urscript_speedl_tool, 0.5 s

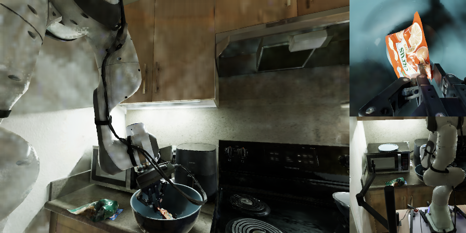R -66 324 591, 26 96 14, -83 29 -47, 19. Camera 423, 0 -7 100, 100 -2 0

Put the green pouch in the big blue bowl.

speedl(in_tool([-0.062, 0.038, -0.164, 0.06, -0.06, -0.17]), a=5)
rq_move(79)
